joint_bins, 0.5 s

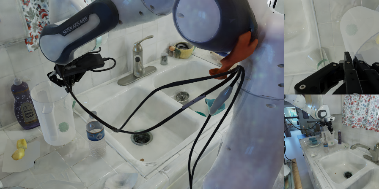R joints -5 7 13 -116 -3 136 17, 630 81 246, 21 2 -98, 11 99 4, 4. Camera -95 393 764, 60 -54 -59, -67 -74 0

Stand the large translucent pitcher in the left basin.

110 118 118 159 141 88 93 0
